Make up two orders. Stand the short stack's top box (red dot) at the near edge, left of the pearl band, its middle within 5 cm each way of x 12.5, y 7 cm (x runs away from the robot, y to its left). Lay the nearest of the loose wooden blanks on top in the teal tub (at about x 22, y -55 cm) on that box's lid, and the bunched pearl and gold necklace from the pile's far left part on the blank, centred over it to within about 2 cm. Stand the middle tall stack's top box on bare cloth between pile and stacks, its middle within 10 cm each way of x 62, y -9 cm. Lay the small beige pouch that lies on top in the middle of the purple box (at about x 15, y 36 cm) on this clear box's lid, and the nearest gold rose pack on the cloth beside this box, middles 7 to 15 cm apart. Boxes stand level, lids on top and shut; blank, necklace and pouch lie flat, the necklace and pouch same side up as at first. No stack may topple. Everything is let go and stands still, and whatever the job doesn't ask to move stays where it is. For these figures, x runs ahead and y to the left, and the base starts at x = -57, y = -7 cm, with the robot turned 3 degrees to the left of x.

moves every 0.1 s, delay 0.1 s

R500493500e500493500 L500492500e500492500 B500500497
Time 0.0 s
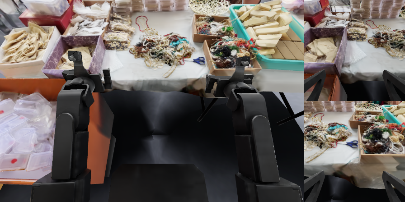C560 R563602337500541591600499501099e575608220 L445595339498535594600501502099e436608222

R498486500e500486501 L502484500e501486500
R498479501e500479501 L502477500e501479500
R499473501e499474501 L502472500e501474500
R499469501e499470501 L502468500e501469500
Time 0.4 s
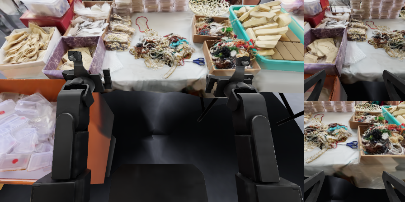C560 R564601337500541591600499500099e575608220 L445594339498535594600501502099e436608222

R499465500e500466501 L502464500e501466500
R499463500e500462500 L501461501e501462500
R497458501e499458500 L501455502e501458500
R498456502e499454500 L501453502e501454499
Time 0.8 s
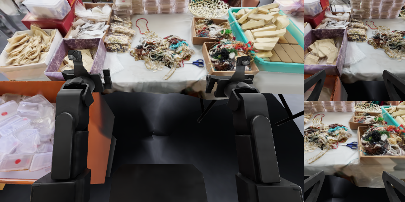C560 R566599335500543590600500500099e578607220 L447591337497537593600501503099e438607222

R498454504e499450500 L500454501e501450496
R499453504e499446498 L500454501e501446494
R498454503e498442496 L500454501e501442492
R498460503e498443494 L501459501e502444491
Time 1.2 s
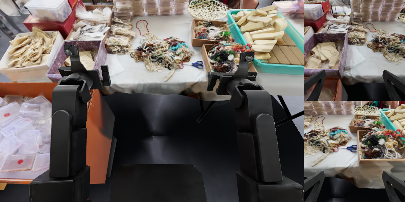C560 R567592332500543590600500499099e578604218 L448585335497536593600501502099e438604221

R498467503e497447492 L502467501e503447488
R498473503e497450491 L502474500e504450487
R499477502e497453492 L502478500e504453487
R499481501e497456491 L501480500e504456488
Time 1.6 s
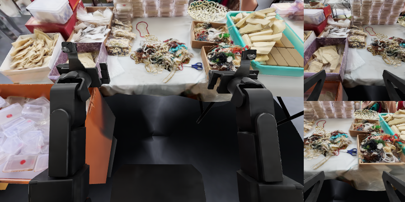C560 R564593336500540592600500500099e576606222 L446585339497534594600501502099e436606225

R499484501e497459492 L501485499e504459488
R499485500e497462493 L501487499e504462489
R499485499e497465493 L501486499e504465491
R499485499e497468493 L501483500e503468493
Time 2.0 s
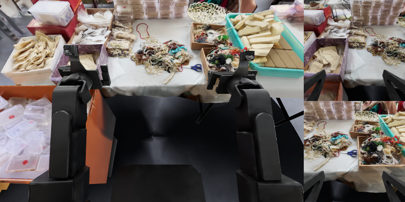C560 R567597335500540592600500501099e580608219 L448591336497535594600501503099e439608221

R499486498e497471493 L500483500e502471495
R500485499e498473495 L500484500e502474496
R500484499e499476497 L500484500e502477497
R499484500e498479498 L501483500e502480498
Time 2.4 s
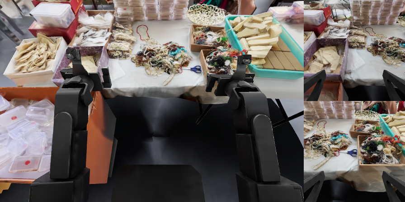C559 R565600337501542591600500499099e575607221 L446593341499535594600502501099e435607225

R499484500e499482499 L501484500e502483499
R499487500e499485499 L501487500e502486499
R500490500e499488499 L501490500e502489499
R500493500 L501493500
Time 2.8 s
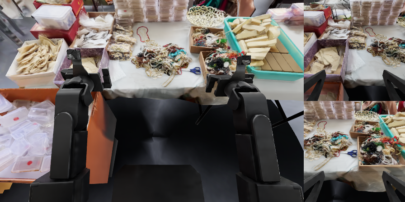C560 R567600337500542591600500500099e578608221 L448593339498535594600502502099e438608223

R499496500 L501496500
R499498501
hold
hold
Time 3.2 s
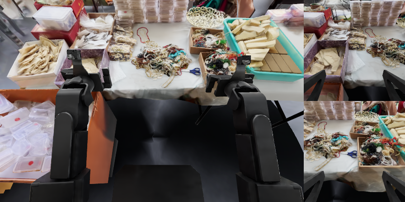C560 R567601337500542591600500500099e578608221 L448594339498535594600501502099e438608224

B505500500
B510499500
B515499500
B518499500
B520499499
B520499499
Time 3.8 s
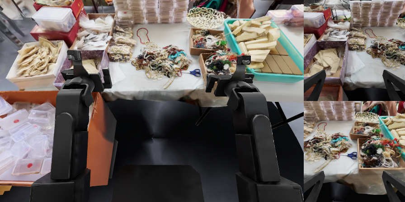C560 R567601338500541591600500500099e578608222 L448594340498535594600501502099e438608224

B520498499
B520498500
B520498500
B520498500
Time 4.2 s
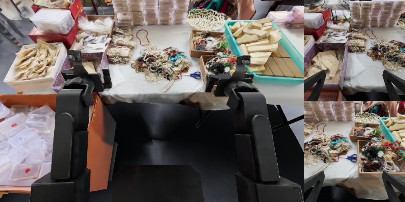C560 R564602339499541591600500502099e578609223 L446595339496535594600501503099e438609223

B520499499
B520499499
B520499500
B520498500
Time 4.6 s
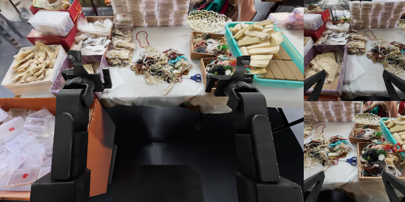C560 R565601337500541591600500500099e577608221 L447594339498535594600501502099e437608223

B520498499
B520498499
B520498500
B520498500
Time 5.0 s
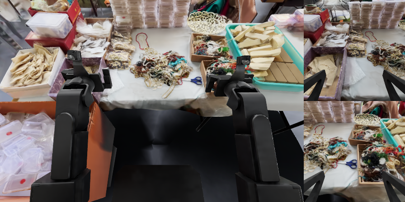C560 R563595338500541591600500500099e574602222 L445588341498535594600501501099e435602225

B520498499
B520498499
B520499500
B520499500
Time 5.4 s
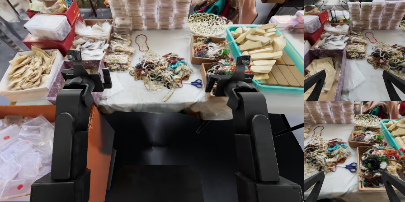C560 R567605338500541591600500500099e579612221 L449598339498535594600501502099e439612224

B521499499
B521499499
B521498499
B520498500
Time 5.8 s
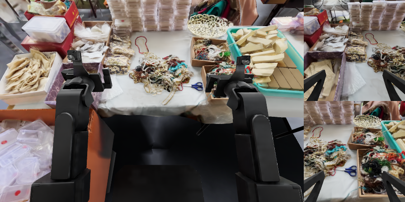C560 R566598339500541591600500501099e578605222 L448591340497535594600501502099e439605224

B520498500
B520498499
B520498499
B520498500
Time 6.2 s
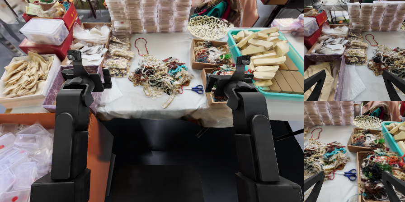C560 R563603337500541591600500501099e575610221 L445596339498535594600501502099e435610223

B520498500
B520499499
B520499499
B520499499
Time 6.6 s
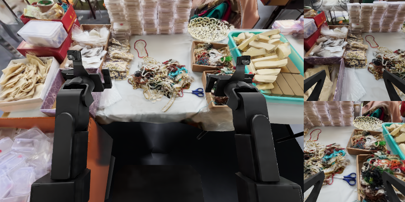C560 R563600339499541591600500502099e576607223 L445592339497535594600501503099e437607223

B520498500
B520498500
B520498499
B520498499
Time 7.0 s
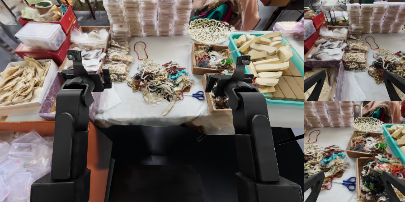C560 R563602339500541591600500500099e575609223 L445595341498535594600501502099e435609225

B520498500
B520499500
B520499499
B520499500
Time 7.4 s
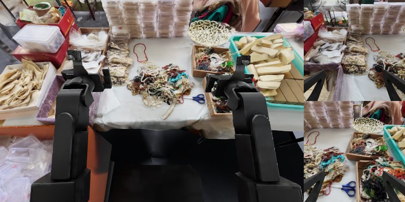C560 R568601335499541591600500501099e581608219 L449594336497535594600501503099e441608220

B521498500
B521498499
B521498499
B520498500
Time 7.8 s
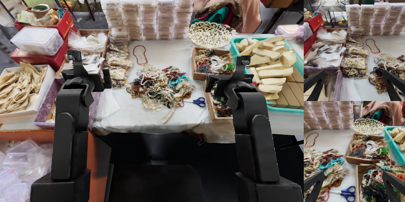C559 R564600340500541591600500501099e576607224 L446593342498535594600501502099e436607226

B520498500
B520498499
B520499499
B520499499
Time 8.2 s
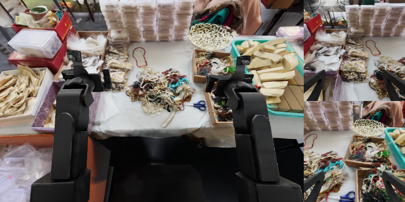C559 R561600338500541591600500500099e573607221 L443592340498535594600501502099e434607224

B520499499
B520498500
B520498500
B520498499
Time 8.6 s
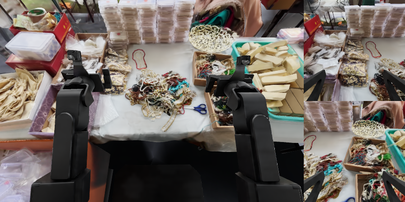C560 R563604336499541591600500501099e575611220 L445597338497535594600501502099e436611222

B520498499
B520498500
B520499500
B520499500
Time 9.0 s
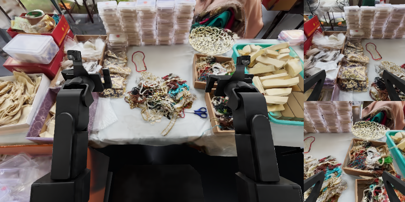C560 R565600339500541591600500500099e576607222 L447593341498535594600501502099e437607225

B520499499
B520498499
B520498499
B521498499
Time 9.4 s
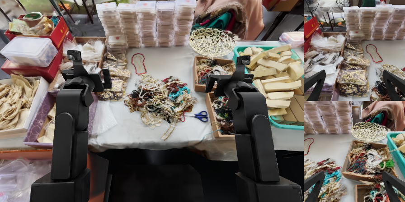C560 R564598337499541591600500501099e577605221 L446591339497535594600501502099e437605223

B521498500
B521498500
B520498499
B520499500
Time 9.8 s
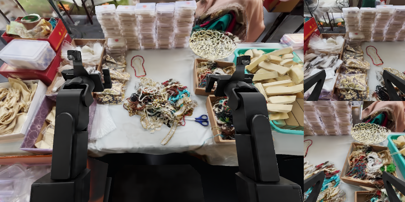C560 R563601333499541591600500501099e576608217 L445594334497535594600501503099e436608218

B520499500
B520499500
B520498499
B520498499
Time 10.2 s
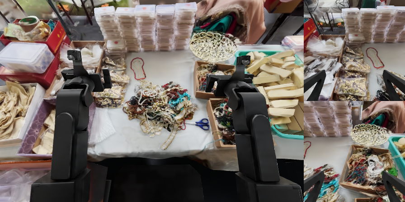C560 R564600340499541591600500502099e578607224 L446593341497535594600501503099e438607224

B520498500
B520498500
B520498499
B520498499
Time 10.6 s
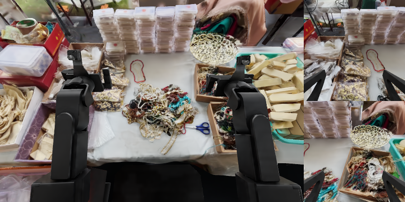C560 R563599337500541591600500500099e575606221 L445592340498535594600501502099e435606224

B520499500
B520499500
B520499499
B520498499
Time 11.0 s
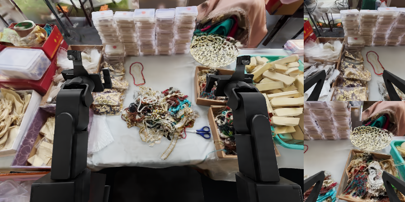C560 R563600338499541591600500501099e576607222 L444593339497535594600501503099e436607222

B520498500
B520498500
B520498499
B520499499
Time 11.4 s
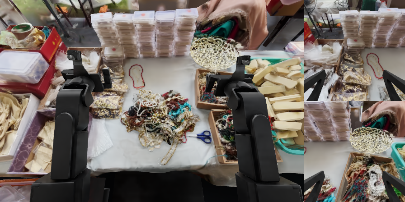C560 R566598342500541591600500500099e578605226 L448591344498535594600501502099e438605228

B521499500
B521499500
B521498499
B520498499
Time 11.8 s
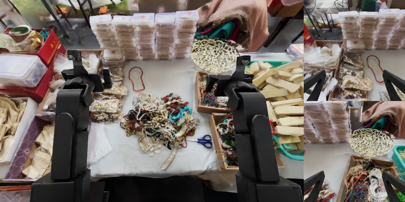C560 R566600336499541591600500501099e579607220 L448593337497535594600501503099e439607221

B520498499
B520498500
B520498500
B520498499
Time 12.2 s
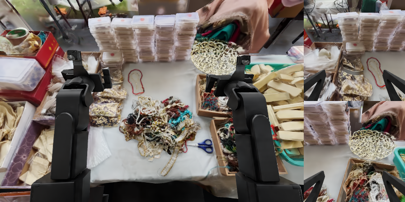C560 R563602337500541591600500501099e575609221 L445595339497535594600501502099e436609223

B520498499
B520499500
B520499500
B520499499
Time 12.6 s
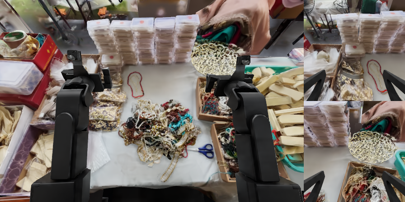C560 R565599338500541591600500500099e576606222 L446592340498535594600501502099e437606224

B520498499
B520498500
B520498500
B520498499
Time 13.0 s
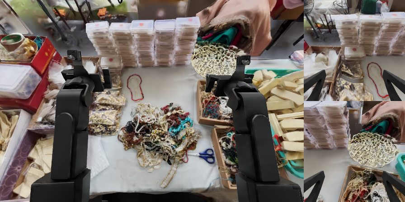C560 R563599338500541591600500500099e574606222 L444592341498535594600501501099e434606225

B520498499
B520499500
B520499500
B520499499
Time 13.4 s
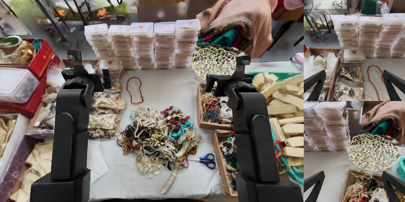C560 R564597337501541591600500499099e575604221 L446590340499535594600501501099e435604224

B520498499
B520498500
B521498500
B521498499
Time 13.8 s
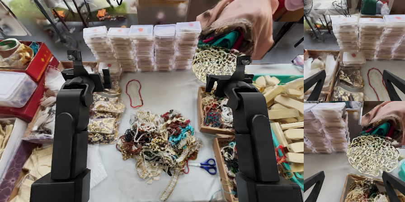C560 R564601340498541591600500502099e578608224 L445594339496535594600501504099e438608223

B521498499
B520498499
B520499499
B520499500
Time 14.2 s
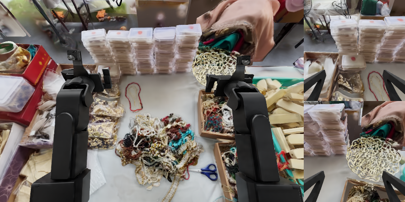C560 R564600337500541591600500500099e575607221 L446593340498535594600501501099e435607224

B520499500
B515499500
B510499500
B505499500
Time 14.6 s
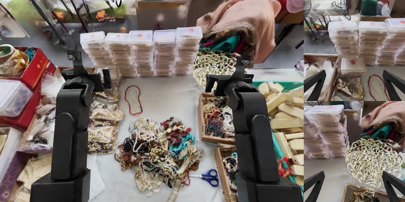C560 R564603336499541591600500501099e577610219 L446596337497535594600501503099e437610221

hold
hold
hold
L504496503497506503500
L509494505495512506500
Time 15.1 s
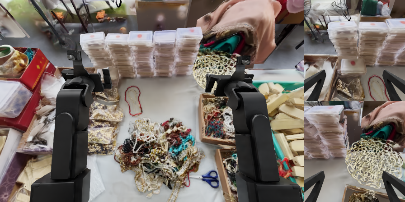C560 R564601335500541591600500500099e575608219 L447595337501537593600501498099e433607223

L508486509495517510500
L509484511493519512500
L510483512492520513500
L513484512492522513500
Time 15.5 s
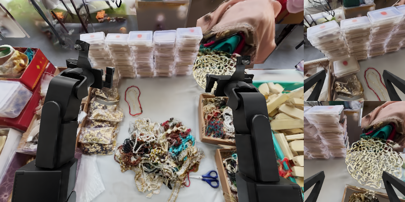C560 R564601335500541591600500500099e575608219 L454591340521549584594512469099e422602233

L510485512492521514500
L509488512492521513500
L510488513492521513500
L508490513491520514500
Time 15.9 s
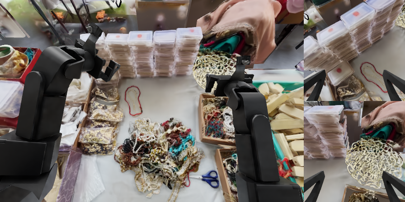C560 R564601335500541591600500500099e575608219 L461586343537564567576521438099e410592251

L509488513491520513500
L508489514490520513500e476452549
L508490514490520513500e478446549
L502492514491519516500
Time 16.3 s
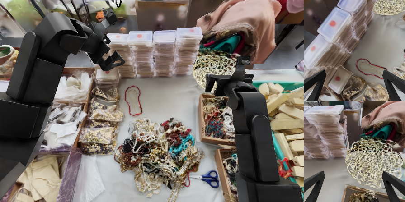C560 R564601335500541591600500500099e575608219 L469580347544580541543521412099e404574273

L507493515491519513500
L511494516490519512500e504446546
L517494524490518511500e514441550
L515495531492517514500
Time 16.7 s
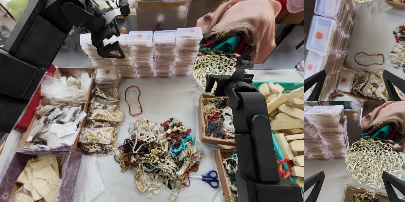C560 R564601335500541591600500500099e575608219 L474577353538591518511515402099e408555291

L519501540493508508500
L523508544495502503500e543465537
L518511541496499501500e537467529
L507509540498497503500
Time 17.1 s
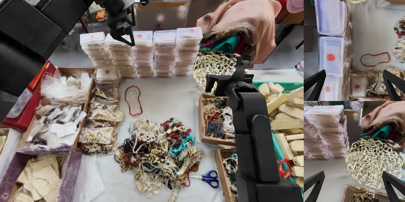C560 R564601335500541591600500500099e575608219 L483579369534593512503511401099e422541305

L508504532499497501500
L510504525498498500500
L504502514e518483509
L499497506498497500500
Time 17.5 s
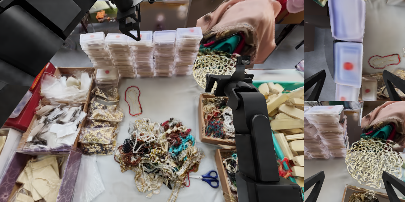C560 R564601335500541591600500500099e575608219 L488581376535593510503510401099e431535310

L494498502
L496499501
L496499502
L496499501
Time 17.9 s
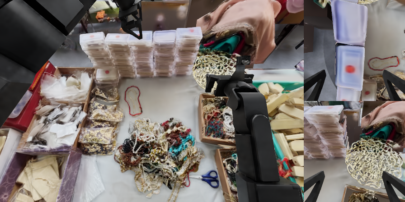C560 R564601335500541591600500500099e575608219 L487581376534593510504510401099e432533311

L496498501
L497498501
L497498501
L497498501
L498499501
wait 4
L502507504500502500500
L504514509500503500500
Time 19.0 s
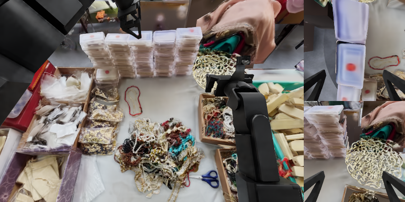C560 R564601335500541591600500500099e575608219 L485582378533594512503511401099e433533311

L507519507
L513518502
L508516499
L505514499
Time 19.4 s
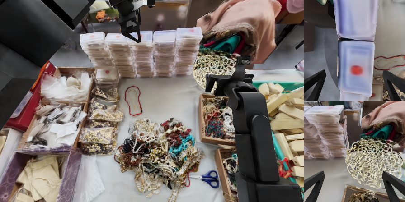C560 R564601335500541591600500500099e575608219 L485589381533594511503510401099e438530312

L506513499
L509511498
L509509498
L508506498
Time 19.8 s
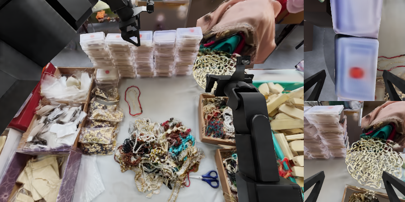C560 R564601335500541591600500500099e575608219 L485593381533594510503510401099e440530313

L508506498
L509507499
L509509498
L508507498
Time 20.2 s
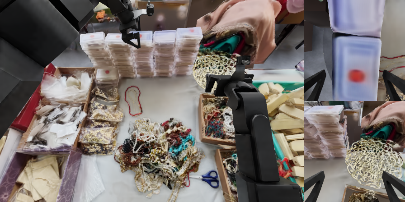C560 R564601335500541591600500500099e575608219 L485595381533594510503510401099e441530313

L508504498
L508502498
L509501498
L509501498
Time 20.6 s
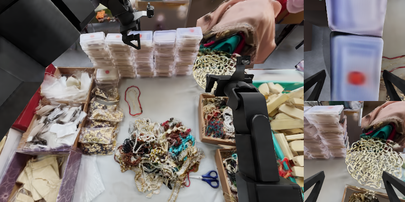C560 R564601335500541591600500500099e575608219 L485596381533594510503510401099e442530313

L509500498
L507501498
L504500499
hold
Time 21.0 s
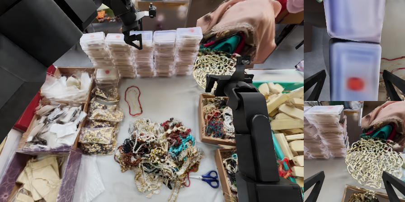C560 R564601335500541591600500500099e575608219 L487596381534594510502510401099e443530313

hold
hold
L500500499500500500460
L500500500500500500460
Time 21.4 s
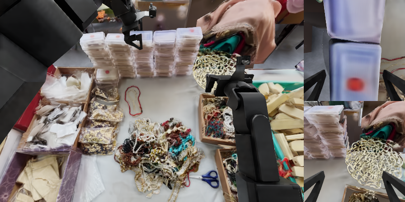C560 R564601335500541591600500500099e575608219 L487596381533594510502510401085e443530313

L501499500500501499460
L500499500500500500460
L499500500500500500460
L500499500500500499460
